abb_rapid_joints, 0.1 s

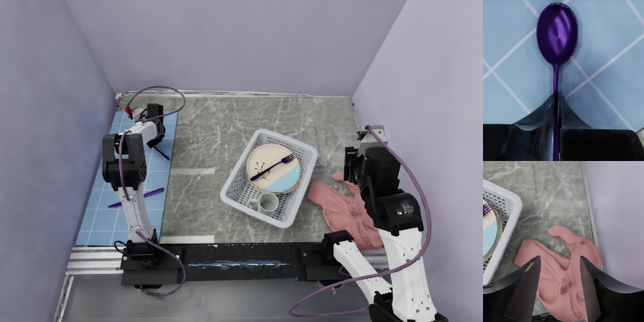R joints 10 40 67 -58 22 -4, 194 -336 317, 85 -23 -47, -13 -96 25, 46. L joints 1 122 82 -22 -31 -38, 471 382 26, 40 52 -75, 75 -66 -6, 5. Camera -175 24 970, 50 -3 -86, -2 -100 2
T_ROB_R: MoveAbsJ [9.7,39.5,66.9,-57.9,21.8,-4.0], vmax, fine, tool0;
T_ROB_R: g_MoveTo 45.5;
T_ROB_L: MoveAbsJ [0.7,121.7,82.2,-21.8,-31.1,-38.1], vmax, fine, tool0;
T_ROB_L: g_MoveTo 5.0;

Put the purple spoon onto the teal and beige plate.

T_ROB_R: g_MoveTo 45.8;
T_ROB_L: MoveAbsJ [-3.1,111.5,81.9,-26.6,-29.9,-35.6], vmax, fine, tool0;
T_ROB_L: g_MoveTo 0.0;
